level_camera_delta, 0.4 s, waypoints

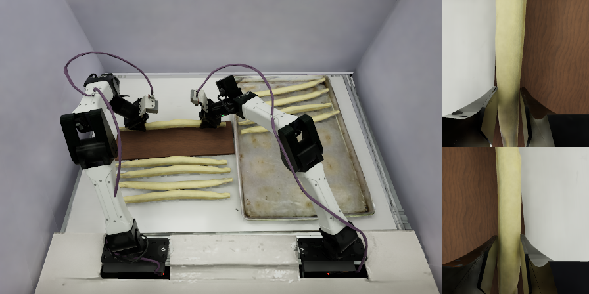R -71 803 572, -83 56 6, 1 -9 100, 27. L -293 808 561, 57 81 12, 16 4 -99, 27. Camera 859, 1 87 50, 100 -1 0

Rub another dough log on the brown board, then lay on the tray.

R502515498493500502485 L503513493496503502485
